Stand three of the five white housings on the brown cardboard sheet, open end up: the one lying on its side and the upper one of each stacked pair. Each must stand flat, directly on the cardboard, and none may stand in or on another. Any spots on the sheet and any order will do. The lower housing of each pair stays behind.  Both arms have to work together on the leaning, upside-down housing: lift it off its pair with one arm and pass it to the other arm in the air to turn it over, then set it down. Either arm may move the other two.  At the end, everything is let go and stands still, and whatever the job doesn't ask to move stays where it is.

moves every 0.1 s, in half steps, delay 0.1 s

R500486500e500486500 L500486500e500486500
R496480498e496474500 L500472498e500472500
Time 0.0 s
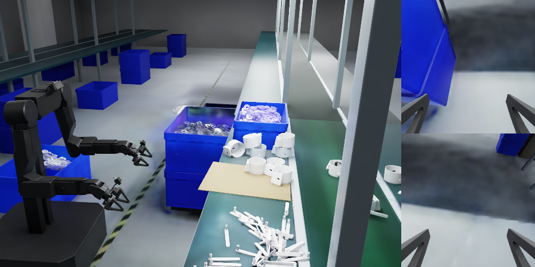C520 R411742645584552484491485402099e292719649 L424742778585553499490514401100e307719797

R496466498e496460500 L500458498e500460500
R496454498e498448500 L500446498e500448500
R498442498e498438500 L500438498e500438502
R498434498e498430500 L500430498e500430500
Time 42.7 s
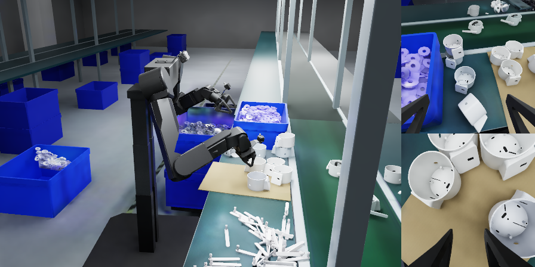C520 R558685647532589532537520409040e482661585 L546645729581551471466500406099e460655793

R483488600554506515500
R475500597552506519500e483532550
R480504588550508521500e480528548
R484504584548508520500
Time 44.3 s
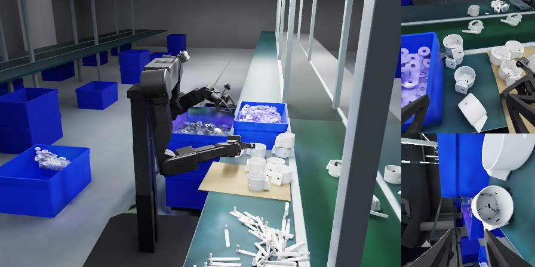C520 R547680702520518596503598481040e467678624 L546645729581551471466500406099e460655793

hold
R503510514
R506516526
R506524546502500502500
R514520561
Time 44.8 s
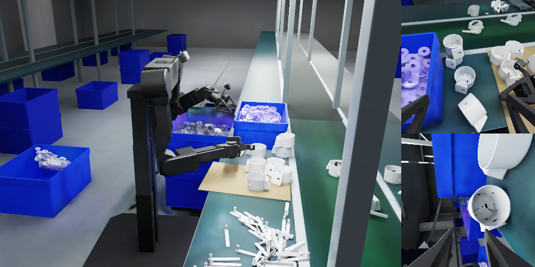C520 R547683704521519596502598480040e467678624 L546645729581551471466500406099e460655793

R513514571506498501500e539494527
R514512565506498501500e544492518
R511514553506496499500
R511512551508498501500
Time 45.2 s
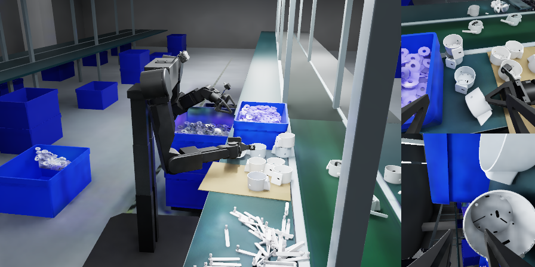C520 R550687714521516597503599483040e473677628 L546645729581551471466500406099e460655793

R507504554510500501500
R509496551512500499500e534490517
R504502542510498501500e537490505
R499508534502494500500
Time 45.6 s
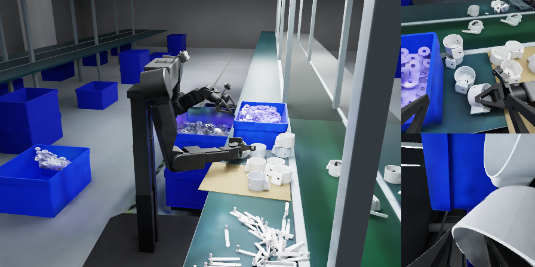C520 R552687722522508597504600491040e476676632 L546645729581551471466500406099e460655793

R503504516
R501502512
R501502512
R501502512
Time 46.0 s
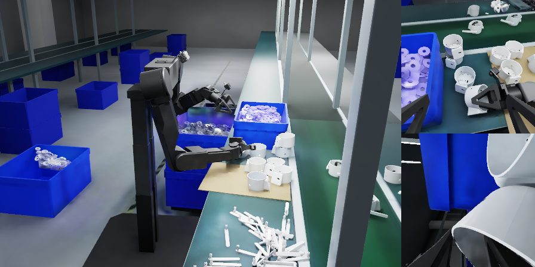C520 R552688724521507598505600492040e479676632 L546645729581551471466500406099e460655793

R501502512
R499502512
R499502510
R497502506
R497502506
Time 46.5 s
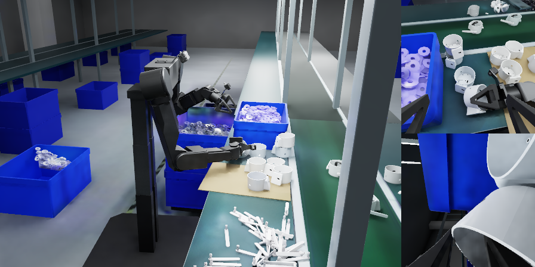C520 R553688724521507598505600492039e480675632 L546645729581551471466500406099e460655793

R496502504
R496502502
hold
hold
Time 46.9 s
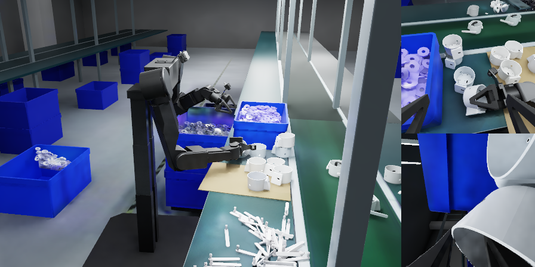C520 R553688725521507598504600492039e480675632 L546645728581551471466500406099e461655793

hold
R502500500492506497500
R504500500483510496500
R505496493475516492500
R501482492475520488500e492502479
R501476490475522486484e494500478
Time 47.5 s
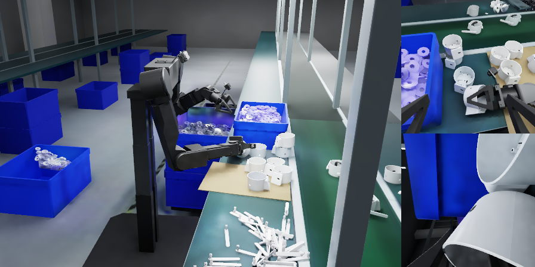C520 R555690726530521593504597476040e479675633 L546645728581551471466500406099e461655793

R499476486468518483484
R505474485468520485492
R501478490471520487500
R502474496473522487500
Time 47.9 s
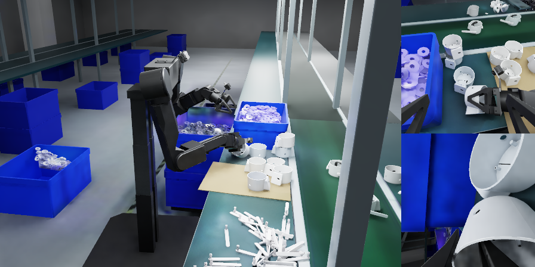C520 R556691724547541578505587451024e479675632 L546645728581551471466500406099e461655793

R500470502475520486500e514494517
R499470506477518486500e522492516
R504466504474516484500
R512460503481514488500
